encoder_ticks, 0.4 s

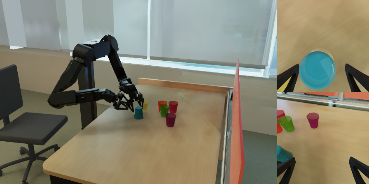R joints 16 38 13 -125 -30 -13 34, 340 -235 180, 85 25 -47, 29 -96 0, 99. L joints 18 -10 -62 100 14 33 -71, 345 -41 70, 44 -25 -86, -51 -86 -1, 86. Camera 935 -1673 843, -32 88 -34, 94 34 0
2232,2478,2197,627,1712,1902,2435,99,2249,1934,1346,3190,2206,2422,1238,86

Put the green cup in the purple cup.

2232,2478,2197,627,1712,1902,2435,100,2333,1855,1391,3283,2319,2291,1232,91
